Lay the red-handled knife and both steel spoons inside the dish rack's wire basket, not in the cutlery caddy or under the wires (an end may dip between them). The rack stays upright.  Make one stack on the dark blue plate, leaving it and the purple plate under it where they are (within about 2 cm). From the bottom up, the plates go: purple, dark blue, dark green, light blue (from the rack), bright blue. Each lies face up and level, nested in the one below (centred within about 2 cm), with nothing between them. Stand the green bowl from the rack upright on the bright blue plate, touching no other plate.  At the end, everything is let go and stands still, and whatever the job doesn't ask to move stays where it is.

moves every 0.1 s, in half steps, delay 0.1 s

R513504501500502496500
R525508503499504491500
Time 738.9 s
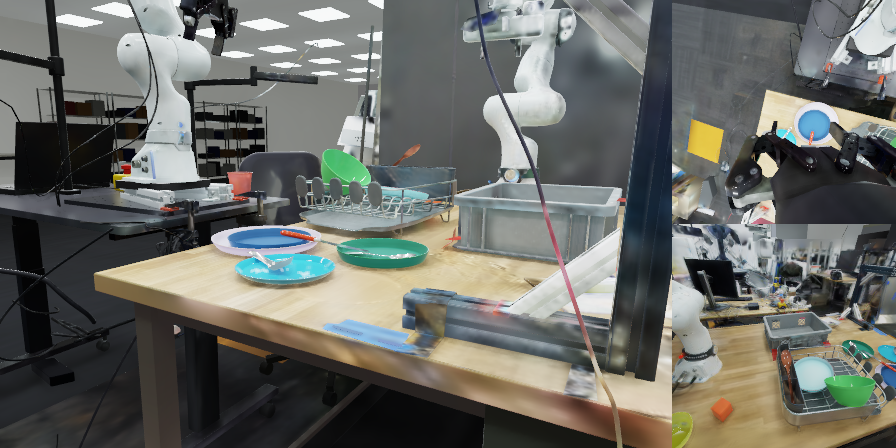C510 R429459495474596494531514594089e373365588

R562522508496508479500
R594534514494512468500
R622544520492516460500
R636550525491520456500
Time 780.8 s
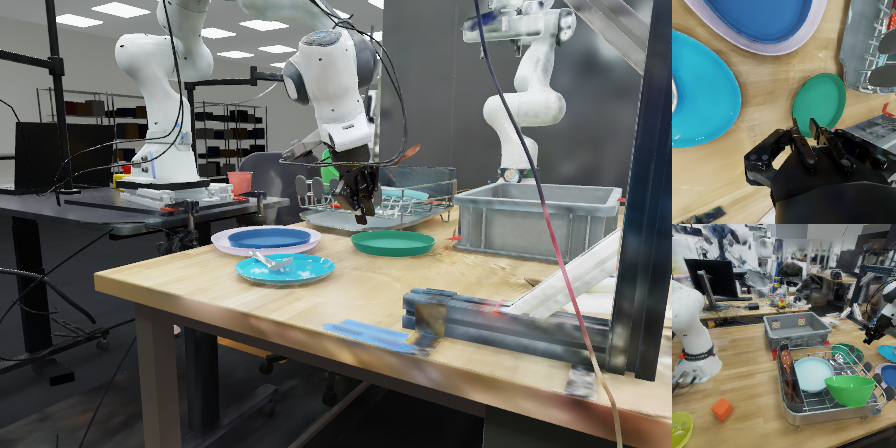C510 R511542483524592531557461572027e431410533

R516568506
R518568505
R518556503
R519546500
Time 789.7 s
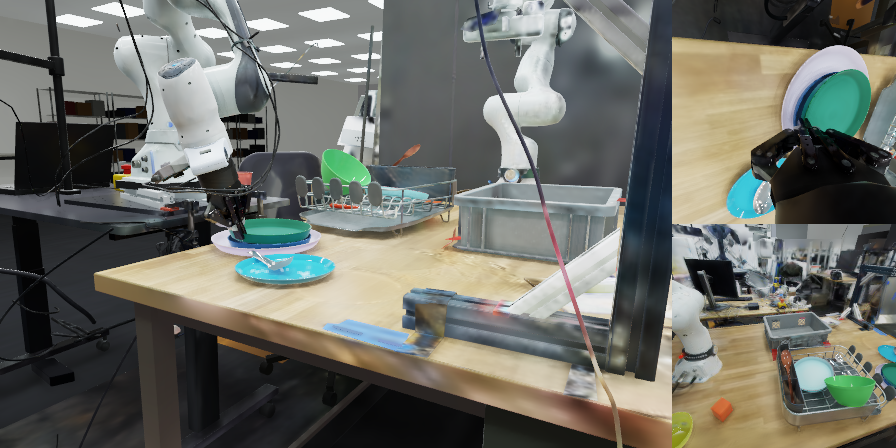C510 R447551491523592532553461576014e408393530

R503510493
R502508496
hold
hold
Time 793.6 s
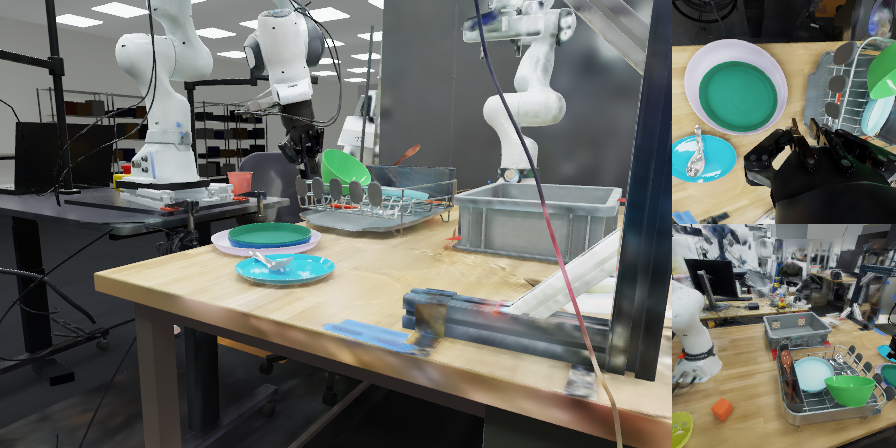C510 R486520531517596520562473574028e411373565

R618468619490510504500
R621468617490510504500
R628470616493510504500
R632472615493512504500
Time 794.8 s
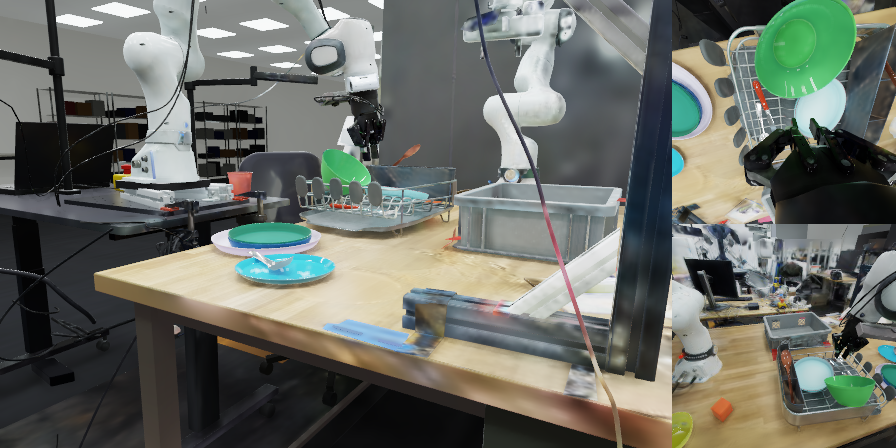C510 R521515571513599509570484569028e423377577

R521514492
R516514495
R510512496
R504508500
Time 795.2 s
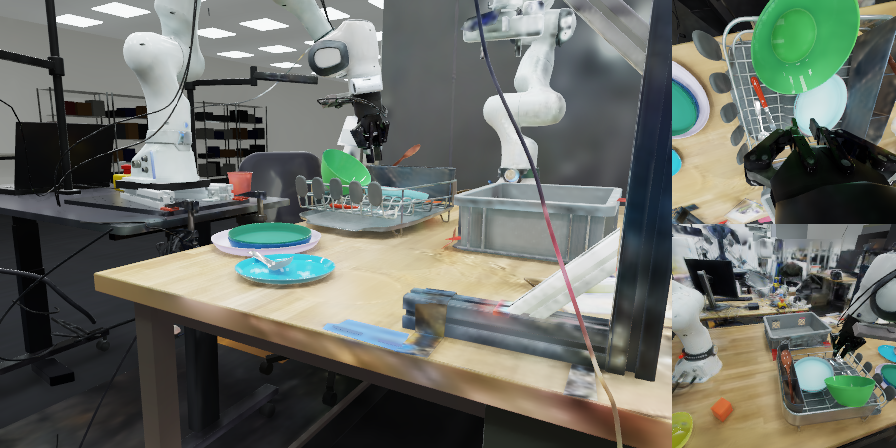C510 R523516570513599509570484569028e425378576

hold
hold
R496496500
R496496500
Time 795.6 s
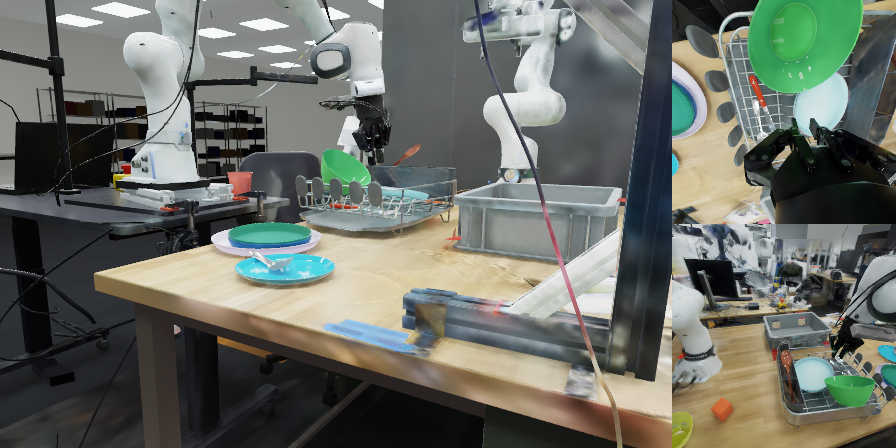C510 R524517570513599510571484569028e427379575

R496496500
R496496500
R496496500
R496496500
R496496500
R496496500
R496510500
R497524499
R497546499
R500566500
R504578500
R512582500
R516572499
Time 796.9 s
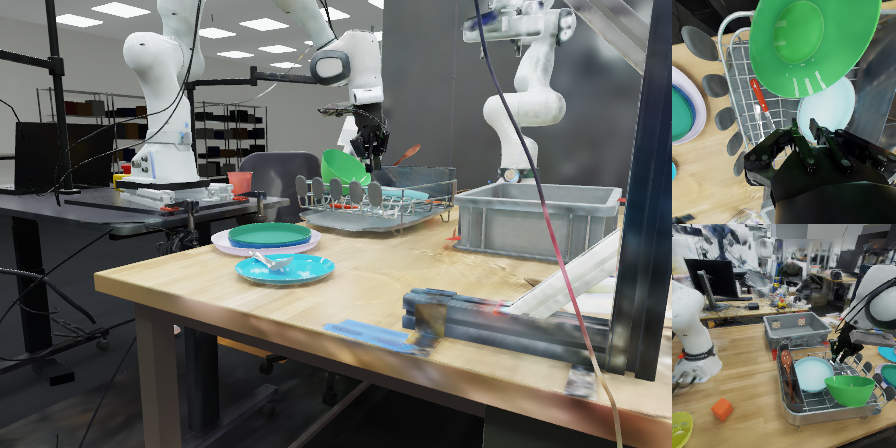C510 R522525571511599510571485569028e430382574

R521560499
R523548499
R523540499
R522530498
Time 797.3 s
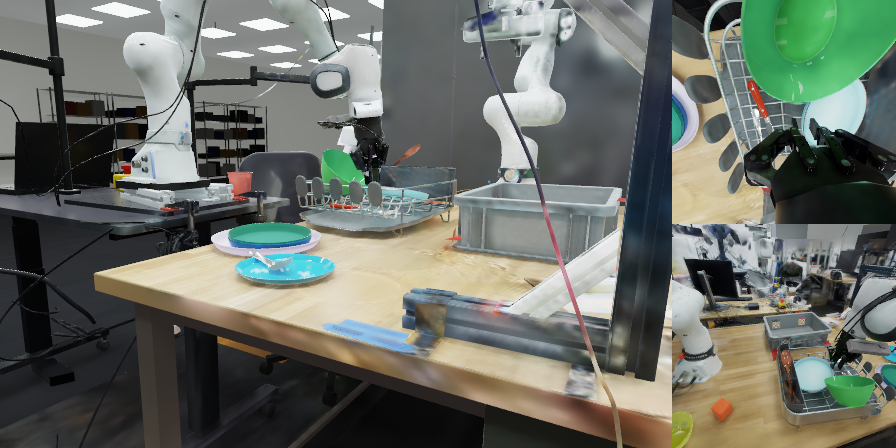C510 R522531571510599510571485569028e434385573

R519524497
R518518495
R517514497
R517514497
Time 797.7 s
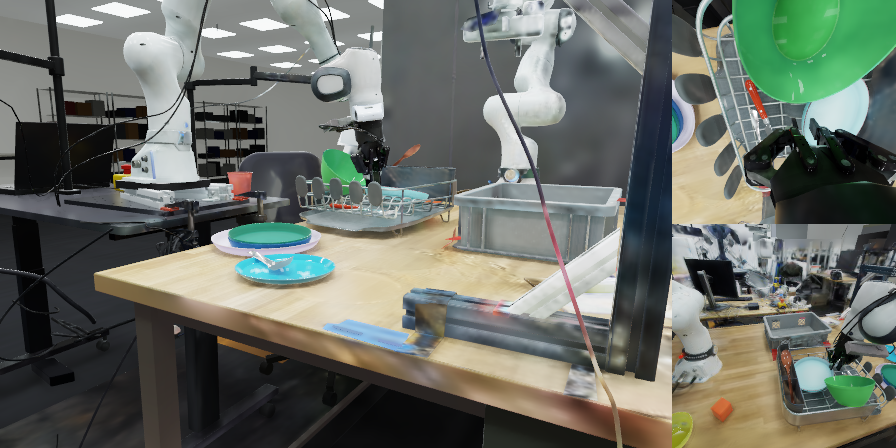C510 R523532571511599511571485569028e435386573

R515514498
R512514497
R509512499
R506506498
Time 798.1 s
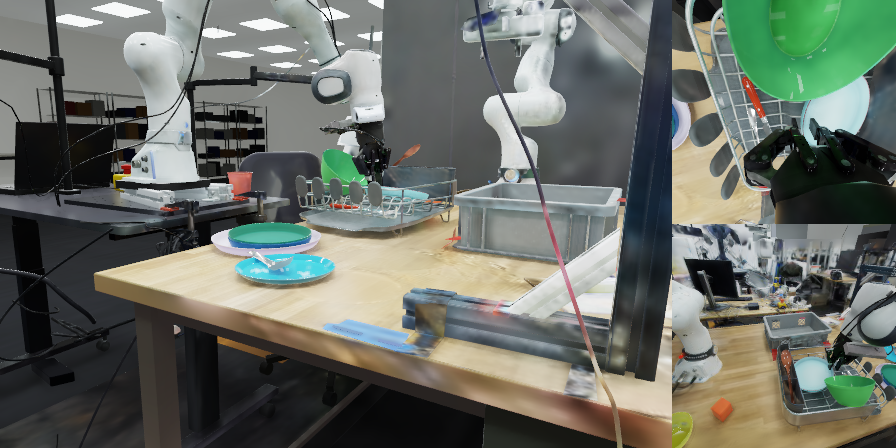C510 R524534571513599510571484569028e436387573

hold
hold
R499496498
R497496499
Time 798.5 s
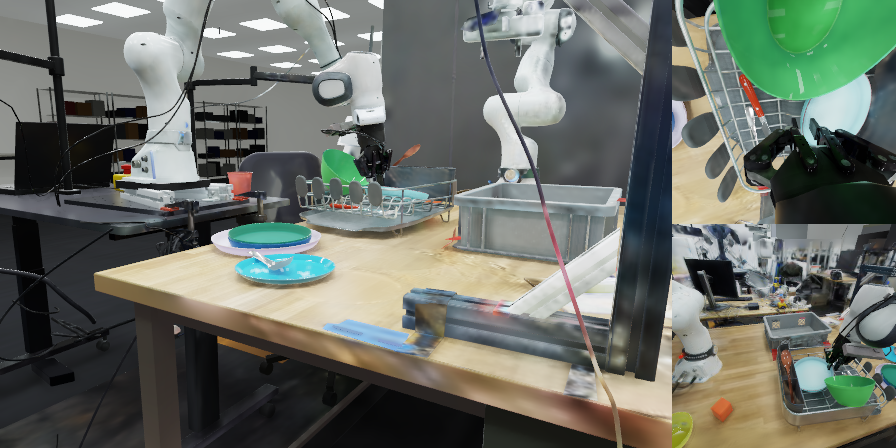C510 R525534570513599510571484569028e437388573

R496498500
R496498500
R496498500
R496498500
R496498500
R496498500
R496498500500500500472
R496498500500500500472
R496498500500500500476
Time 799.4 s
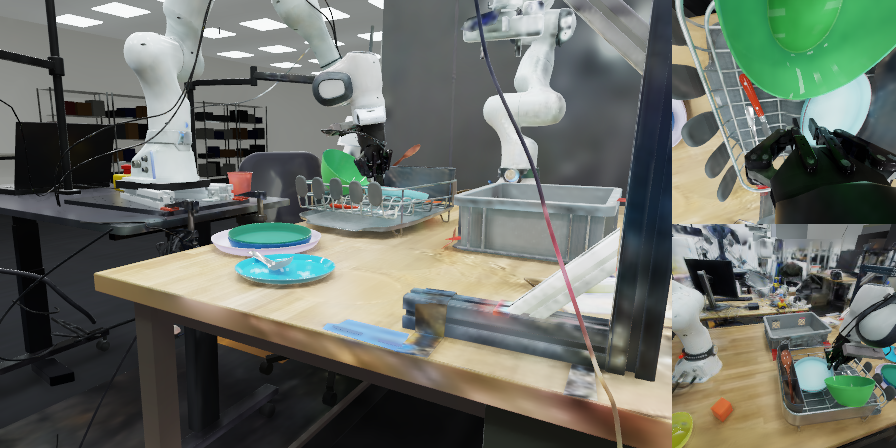C510 R525534570513599510570484569014e437388573

R496498500500500500486
R496496500
R497496502
R497496502
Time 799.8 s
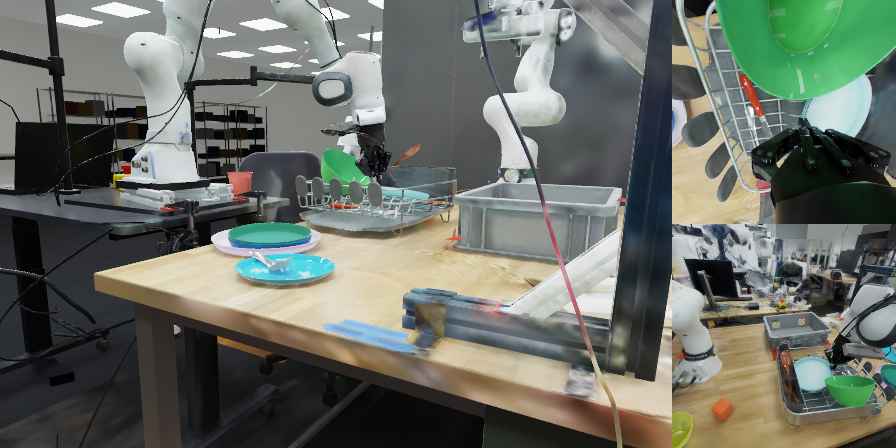C510 R525534570513599510570484569003e437388573

R498496501
hold
hold
hold
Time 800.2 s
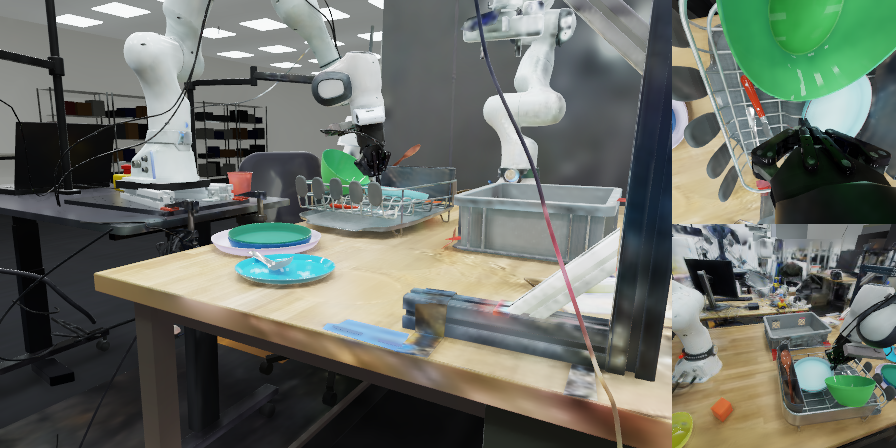C510 R525534570513599509570484569003e437388573

hold
R508498495498500497498
R514498489496500493498
R523496483494500490498
R524496478490500488498
R528490473488500484498
R528482473485500481498
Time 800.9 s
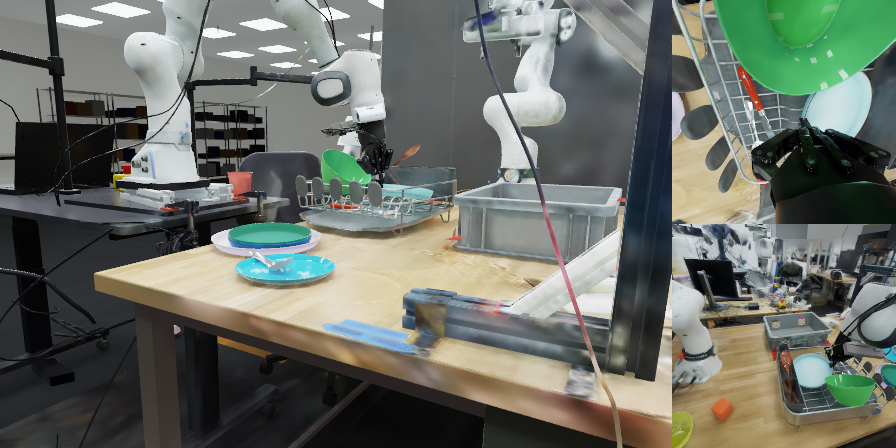C510 R528532568519598506569482570003e437387573

R522466474485500481498
R517452478485500481498
R508426483489502486498
R501406490492502491498
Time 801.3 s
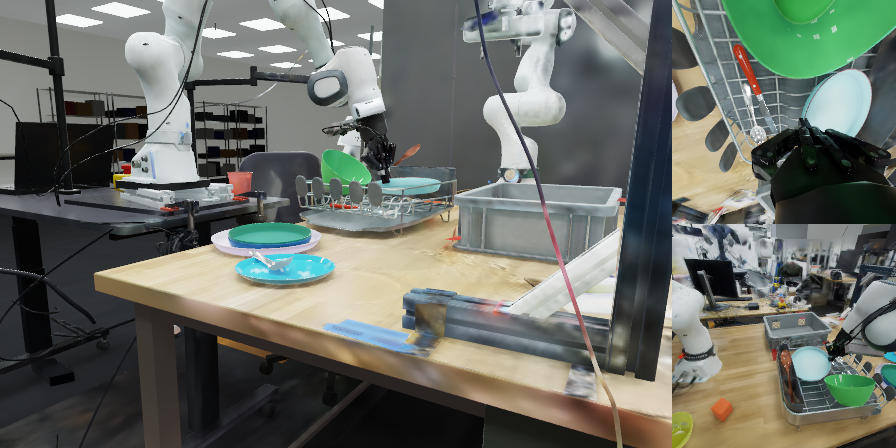C510 R531527564529596500567480572003e434385575

R472402475498502497498
R446406459503500501498
R402432427508498505498
R371452401513496506498
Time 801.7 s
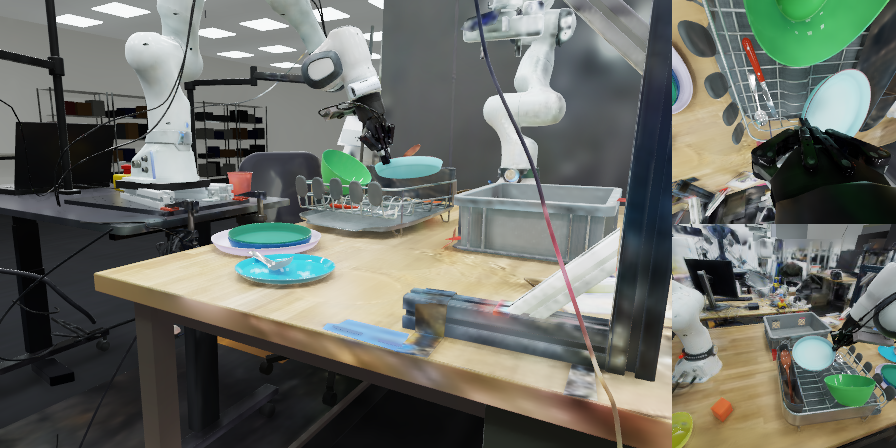C510 R528514559532595499566479572003e425378575

R351474388516494506498
R346484387516492506498
R350488394515492505498
R359486400517492504498
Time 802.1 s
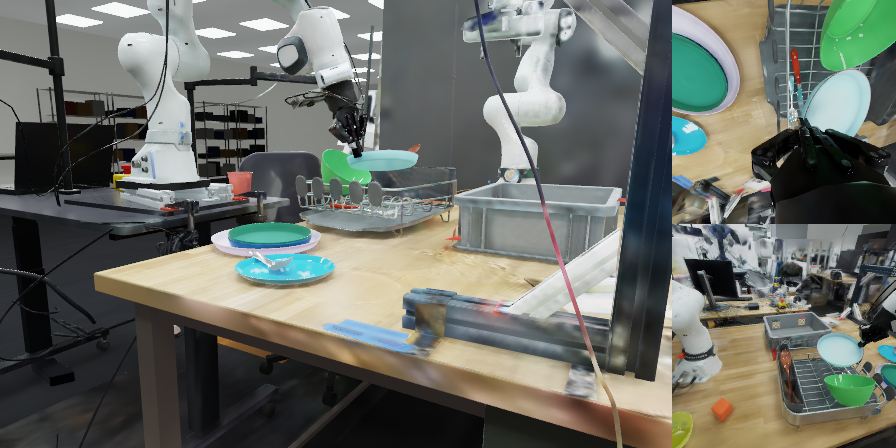C510 R505511539529596505566476572003e412372571

R365484403518490503498
R369484401519490500498
R371482397519492500498
R371484393519492500498
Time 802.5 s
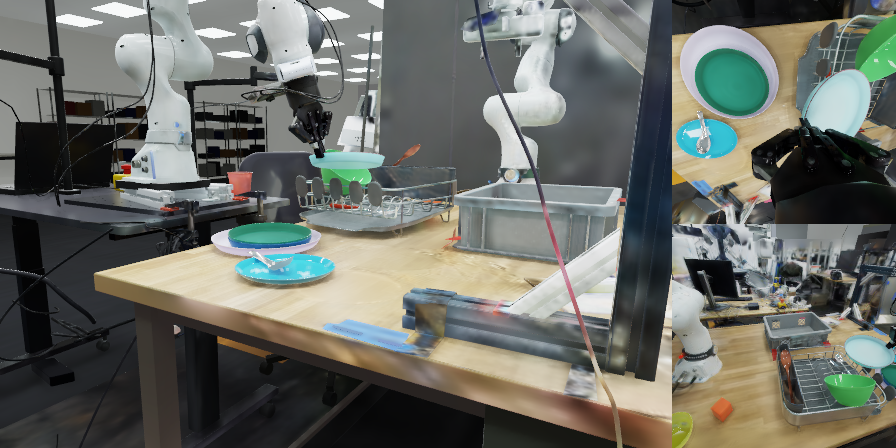C510 R482511522526596513563473573003e403369570

R373484393519492500498
R376486389519492500498
R382504388517492501498
R385524386517490501498
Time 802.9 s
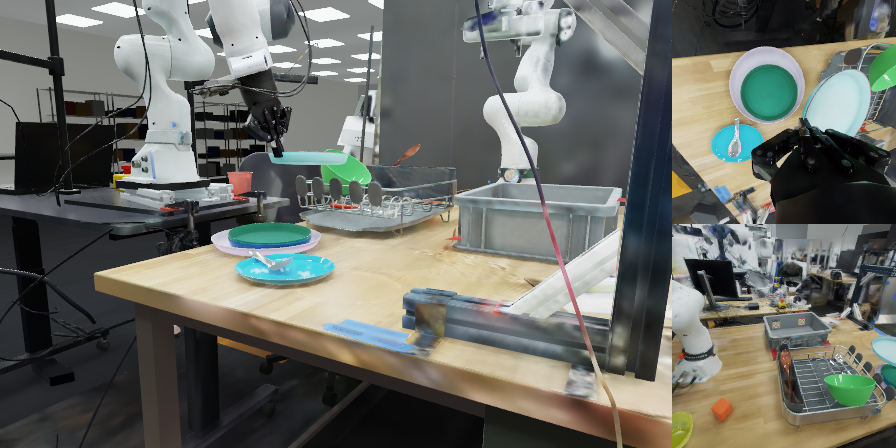C510 R460509506525594521562467572003e398369566

R409574401514492500498
R430620416514492500498
R464658443513492501498
R492678460510494501498
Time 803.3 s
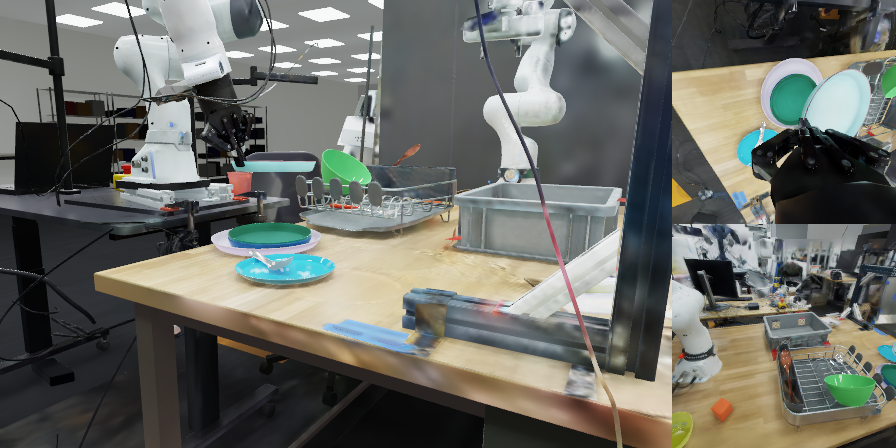C510 R445519495524593527560464572003e398374555

R511654469504496500498
R521624473
R526576474
R526540474
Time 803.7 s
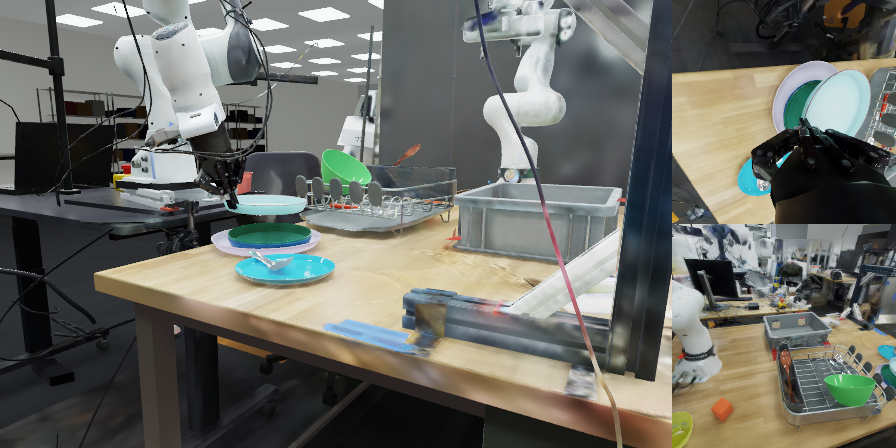C510 R443538494522593530559463572003e404382542

R526516474
R524508478
R522508482
R519510485
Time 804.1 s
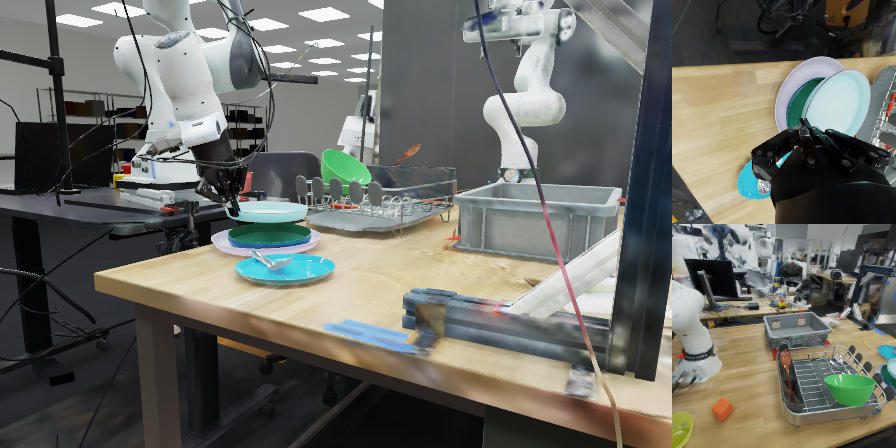C510 R444539493522593529558463572003e405384539

R516512488
R508512490
R503510493
R500506496
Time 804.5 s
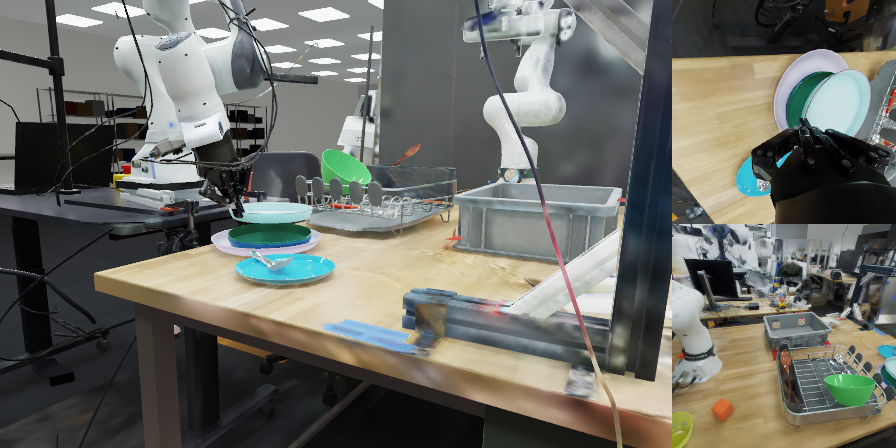C510 R446540492524593529558462572003e405385538

hold
hold
R501496502
R499496503
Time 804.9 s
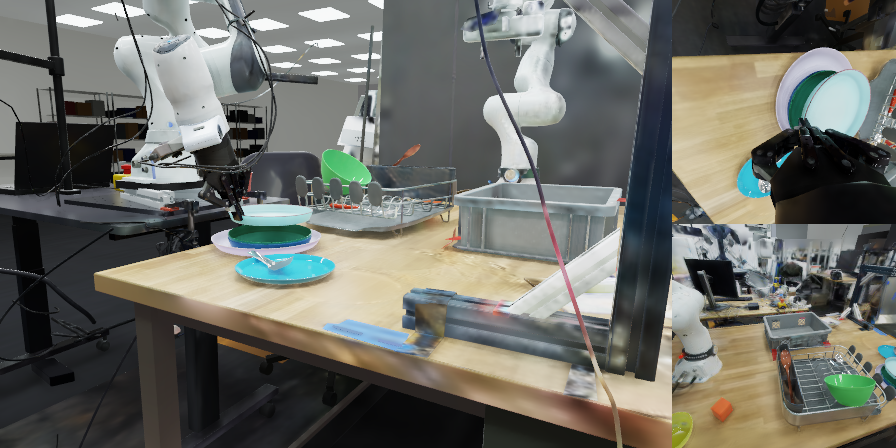C510 R446541491524593529558462572003e405386537

R499496503
R498496501
R498496501
R498496501
R498496501
R498496501
R497508502
R496522500502500499498
R496532500
R496542500502498496498
R497546499
R501548497
R504544495
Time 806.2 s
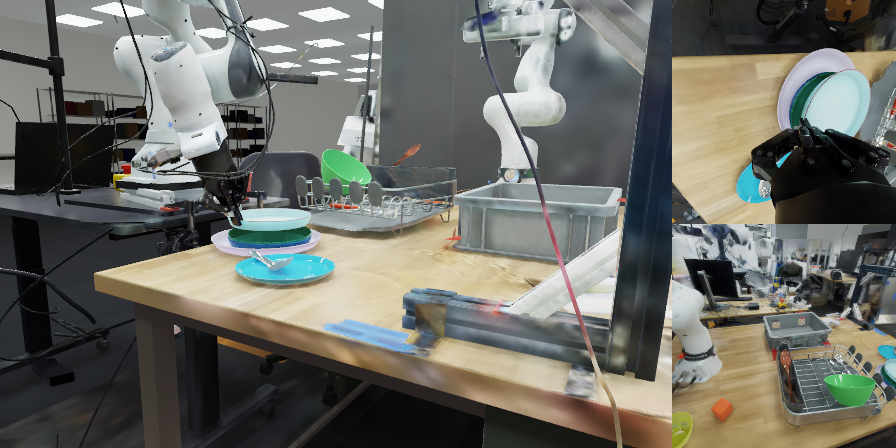C510 R445545492525592530558461572003e405388535

R506538494
R506534494
R506530494
R506524494
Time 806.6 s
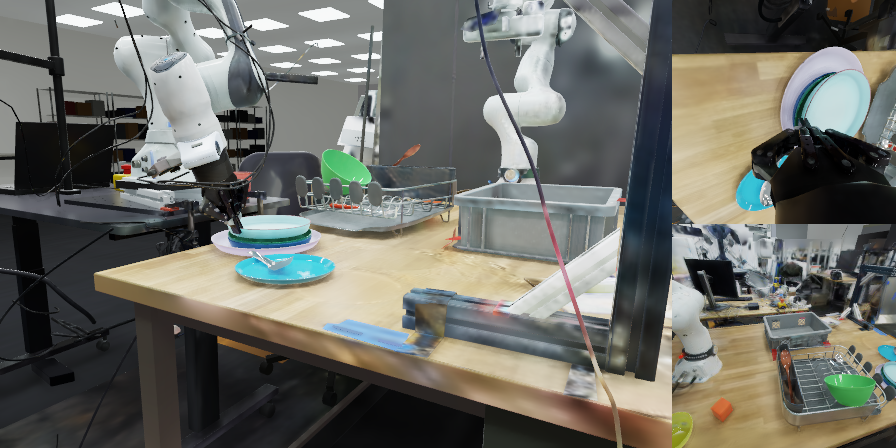C510 R445549492525592530557461572003e406391532

R504520495
R504516495
R505514497
R505512497500500500518
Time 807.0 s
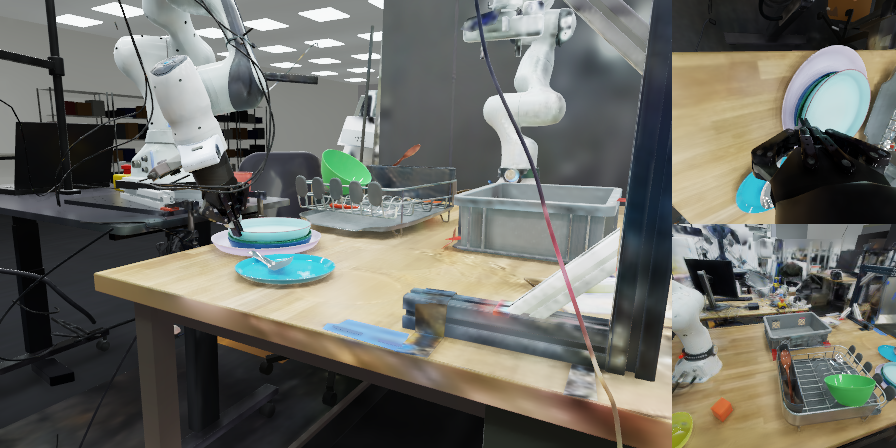C510 R445549491525592530557461572003e406391531

R503512498500500500518
R503512498500500500516
R502510499502500499505
R501508497
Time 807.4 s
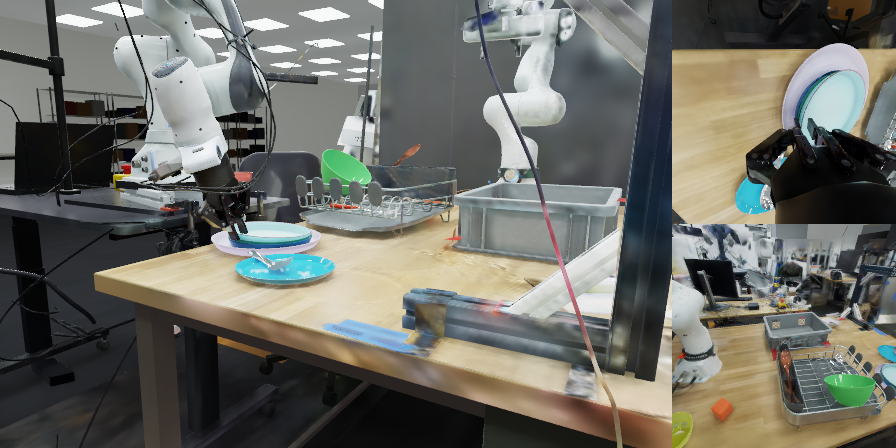C510 R446550491525592530557461572021e406392531

R499504498
hold
hold
R501496502
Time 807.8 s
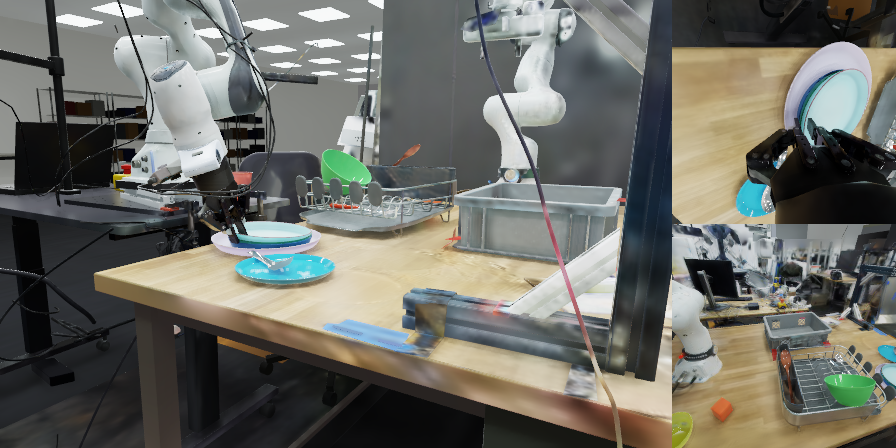C510 R446551491526592530557460572020e406393530

R501496502
R499496503
R499496503
R499496503
R499496503
R499496503
R499496503
R499496503
R499496503
R499496503
R499496503
R499496503
R499496503
R499496503
R499496503
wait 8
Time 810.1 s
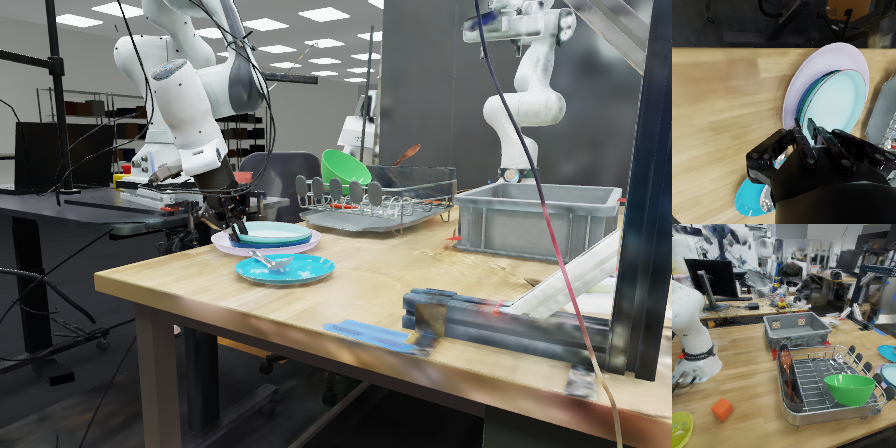C510 R446551491526592530557460572020e406392531

R494486494
R491472489
R486450485
R481434481
R484432482498502504500
R489434483497502507500
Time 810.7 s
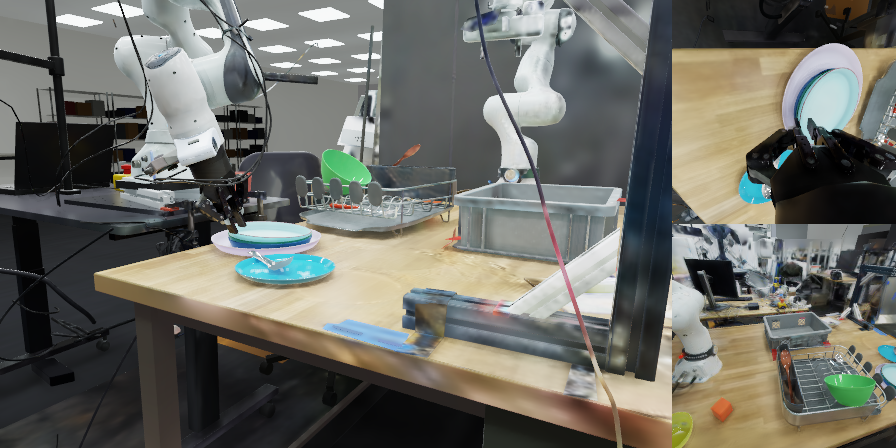C510 R445543488528591530557459571020e405389534

R512454466491506515500
R533474448484512524500
R560496419476518534522
R583514391468524539522
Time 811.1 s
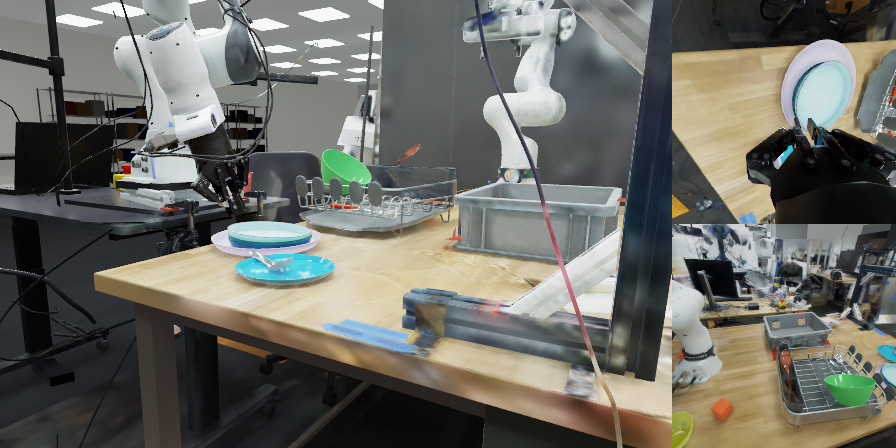C510 R448536483523594524564467570023e407386538

R591526378465526541519
R591538371464526540510
R570546387471520533500
R549546402477516527500
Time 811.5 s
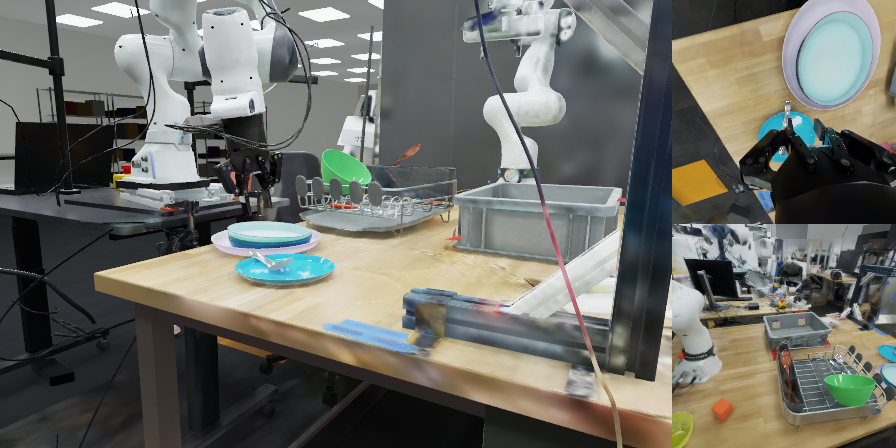C510 R461535470508599508576489564043e417389541

R525542427483510518500
R508534445487504513500
R501528461491502508500
R500522469493500507500
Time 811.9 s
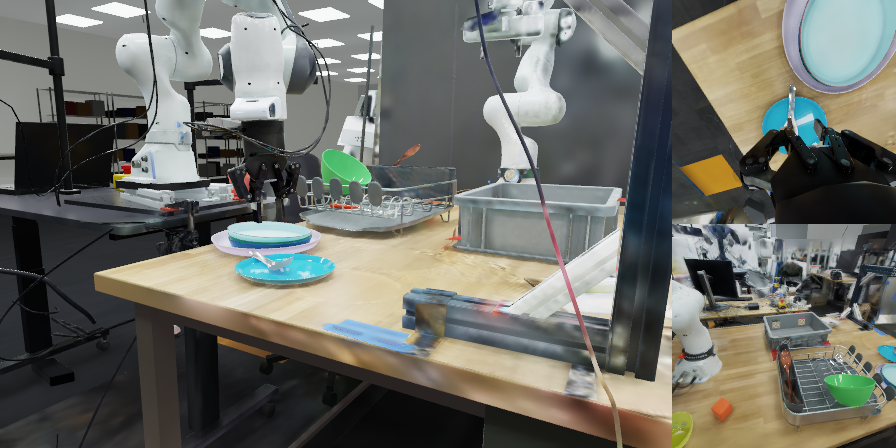C510 R464538464503600503580496560043e424394540

R503520475493498507500
R502520477493498507500
R505520482494498506500
R504516488
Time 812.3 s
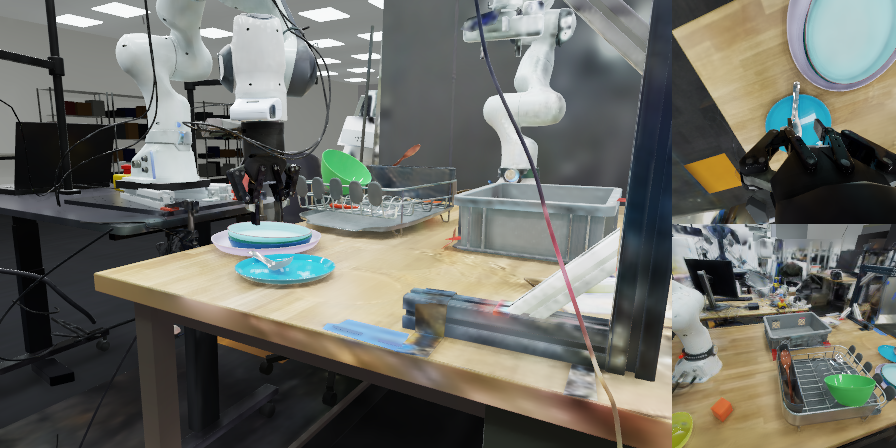C510 R464539462501600501580499561043e425396539

R502510492
R500502496
R499496498
R498494501
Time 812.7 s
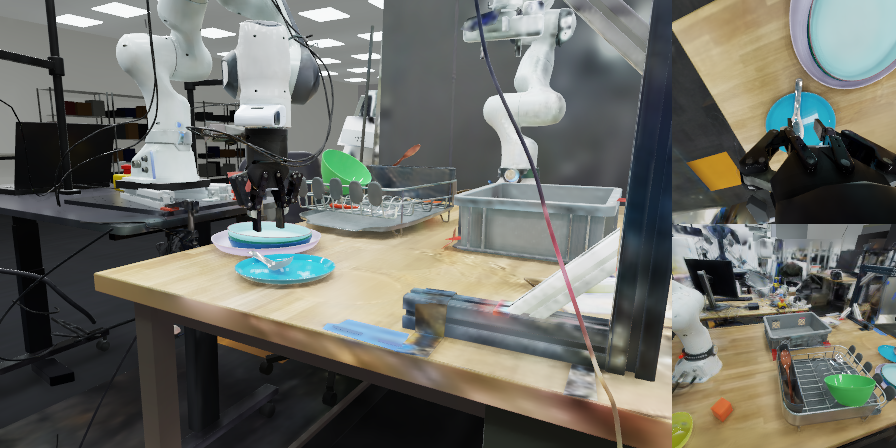C510 R465541460499600500579500561043e426398538

R499494503
R499496506
R499496506
R499496506
R499496506
R499496506
R499496506
R497510507
R495524508
R495546510502498499500
R495564508499496498500
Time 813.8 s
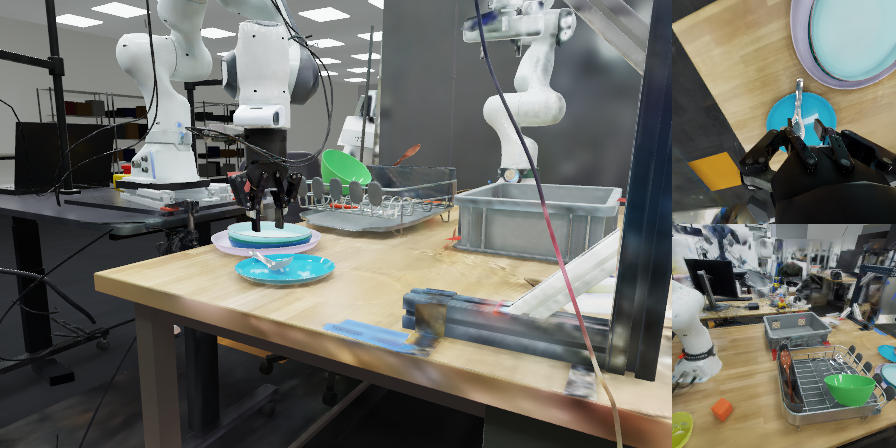C510 R464542461499600500579501561043e427399538

R500576504
R501582502
R503572498
R505562492
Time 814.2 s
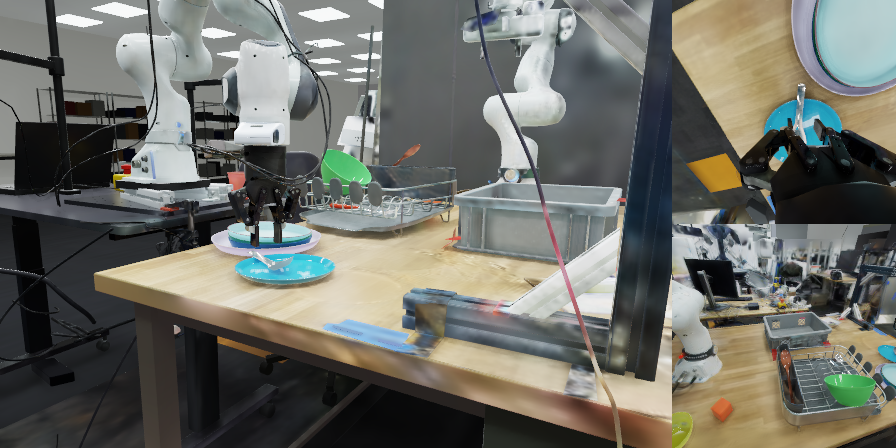C510 R463551463498600500579502562043e428402536

R509550487
R510542486501498494500
R513532487501498494500
R511524488501498494500
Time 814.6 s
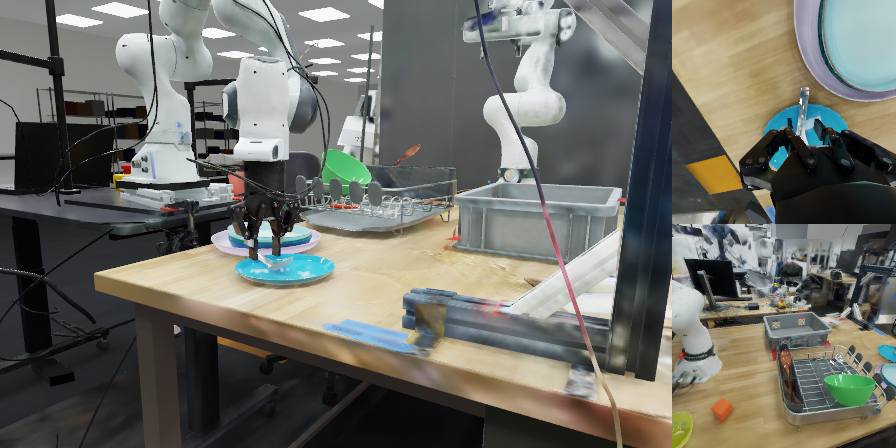C510 R462555463497600500579502562043e429405534

R511520488501498494500
R512518490501498494500
R511516491501498494500
R509518492501498494500
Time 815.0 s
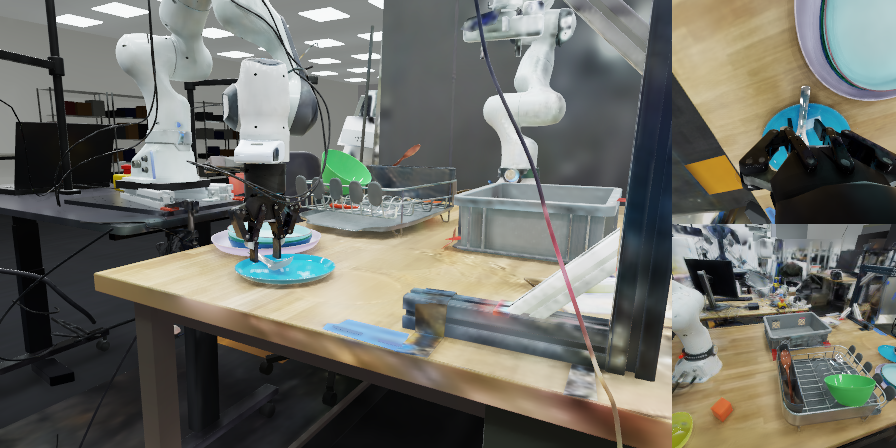C510 R463556462498600499578502562043e429406534

R507516493
R506512494
R505508497
R504502500
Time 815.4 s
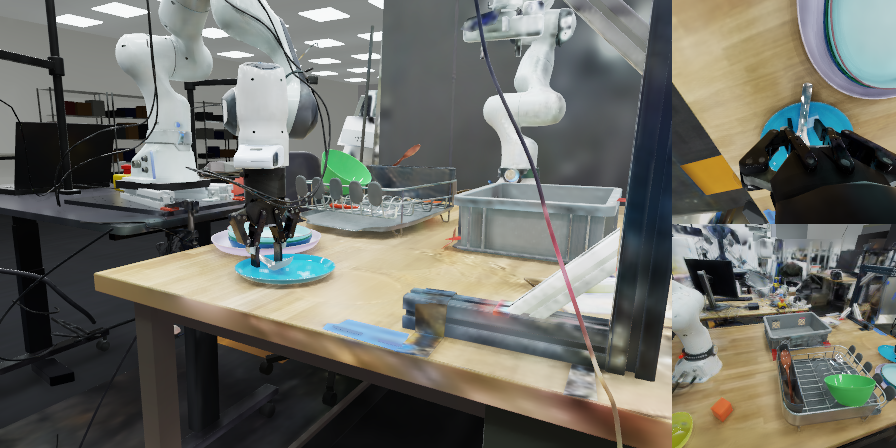C510 R463558461500600500578500562043e429408532

hold
R501496502
R499496503
R498496501
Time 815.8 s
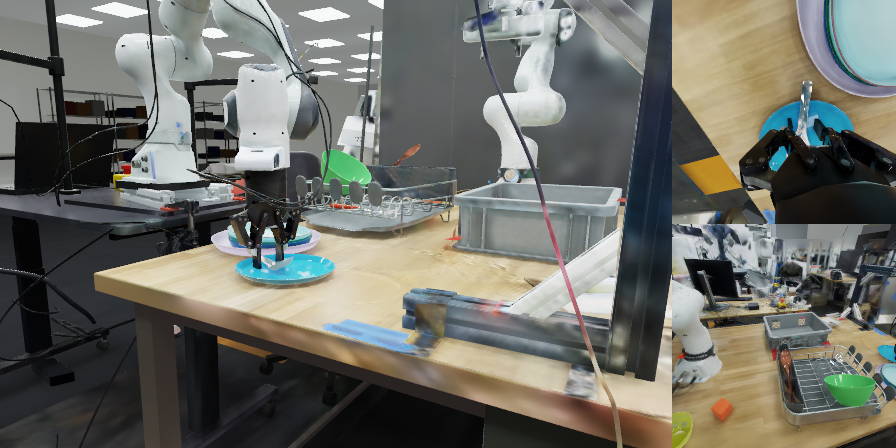C510 R464558461500600500578500562043e429408532

R497496502
R497496502
R497496502
R497496502
R497496502
R497496502500500500460
R497496502500500500460
R497496502500500500460
R498498504500500500471
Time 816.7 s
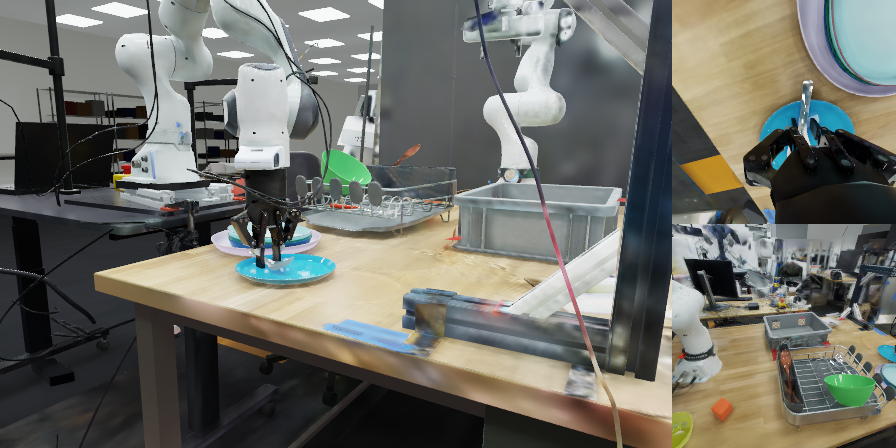C510 R464558461500600500578500562019e429408532

R496500505501500502482
R498500504501500502484
R498500504501500502484
R498500504501500502484
R498500504
R498500504
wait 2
R499482503
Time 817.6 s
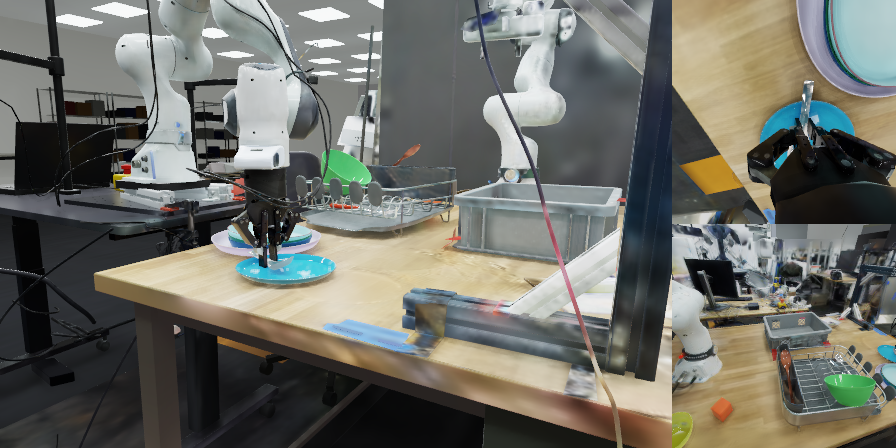C510 R464558461500600500578500562016e429408533

R500464504
R512422519
R521384534
R546366573502498499490
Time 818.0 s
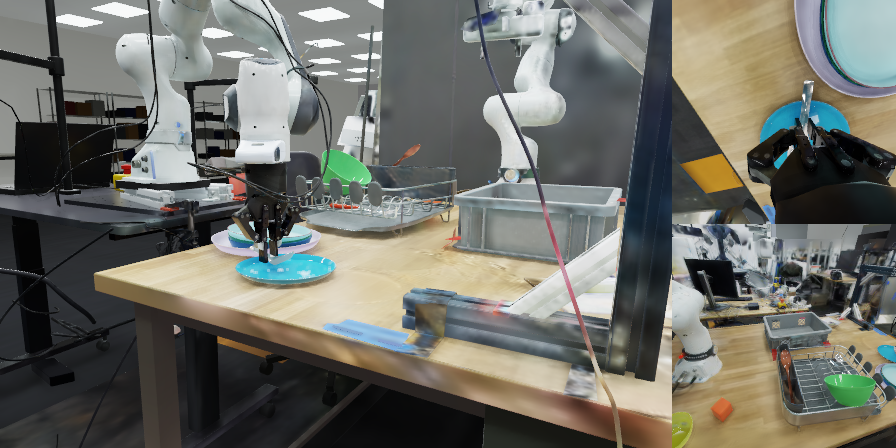C510 R465552463500600500578500563016e429403536

R565362606
R577386636501496502490
R580412653499494503490
R581432657499494503490
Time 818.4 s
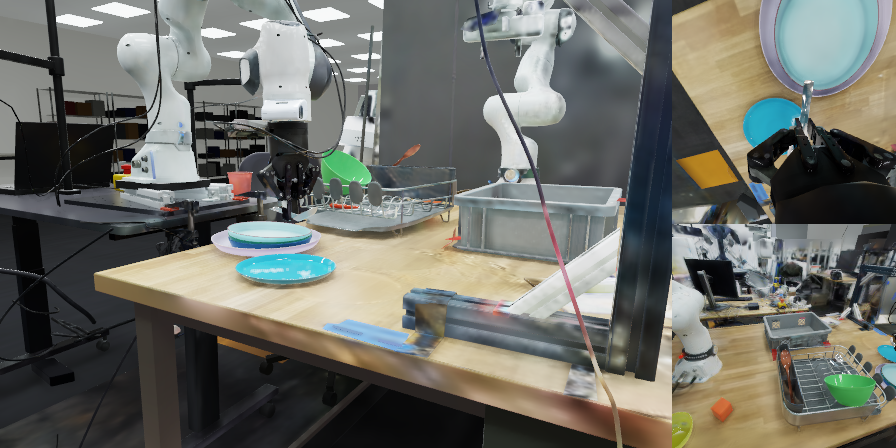C510 R478535480502600501576498565016e428391548

R580444653498494504490
R581446647498496504490
R584444641497496502490
R587442641497496502490
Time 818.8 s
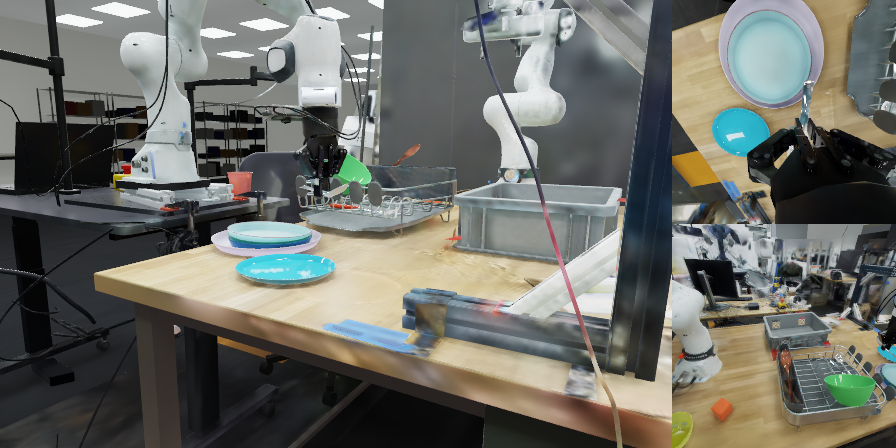C510 R492528505501600501573499568016e428384561

R589440640498496501490
R592440641498496501490
R595440639498496501490
R596442636497496502490
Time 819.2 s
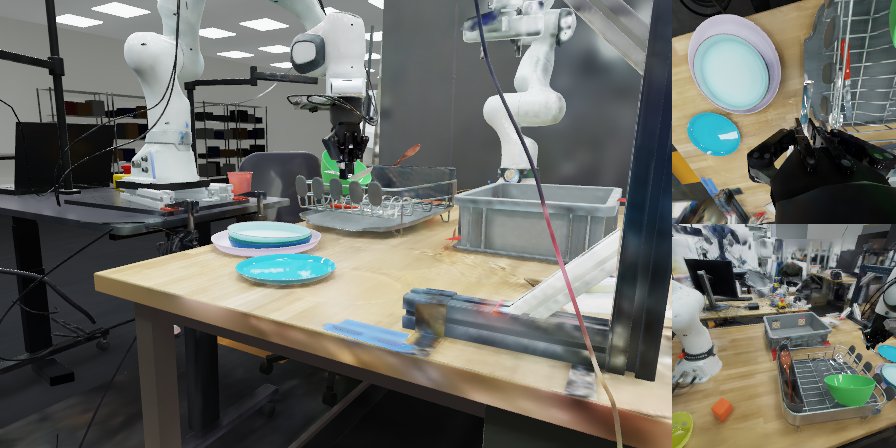C510 R506521528501600502571498570016e427380571

R599442634497496502490
R605442632497496502490
R609442632496496500490
R611444631496496500490
